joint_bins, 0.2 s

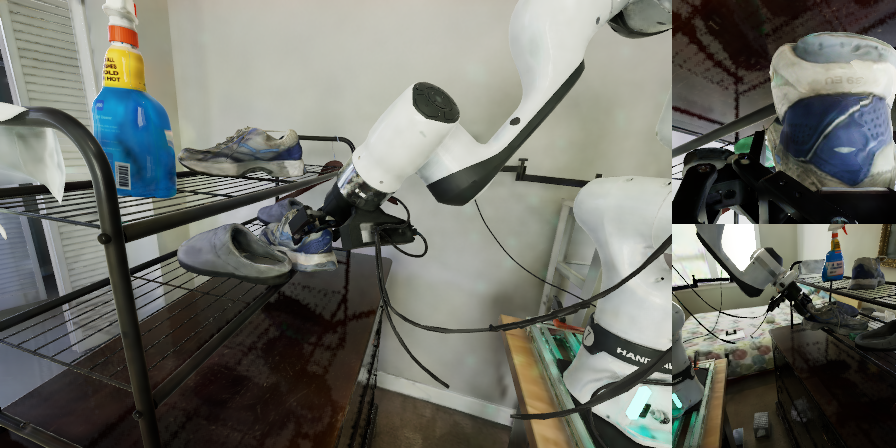R joints 42 -7 -29 -141 -80 149 115, 561 73 207, 61 -32 -72, 54 84 9, 88. Camera 324 578 404, 34 -90 -28, -93 -37 4

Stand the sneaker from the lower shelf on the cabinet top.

127 128 129 128 128 128 128 255
